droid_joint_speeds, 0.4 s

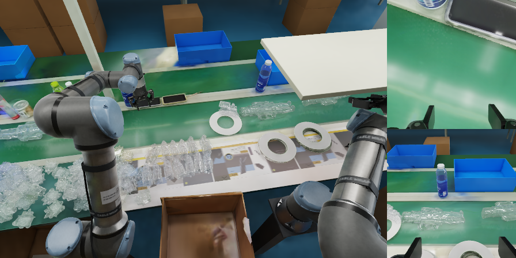R joints -136 -51 -130 -42 128 -30, 260 -660 429, 84 0 -54, 0 -100 1, 88. L joints -99 -123 -79 -68 90 -29, 668 194 116, 0 0 -100, 34 -94 1, 66. Camera -221 47 960, 63 -10 -77, -16 -99 0

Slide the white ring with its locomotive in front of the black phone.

[0.00, 0.00, 0.00, 0.00, 0.00, 0.00, 0.00, -0.46, -0.32, 0.47, -0.16, 0.00, -0.46, 0.24]
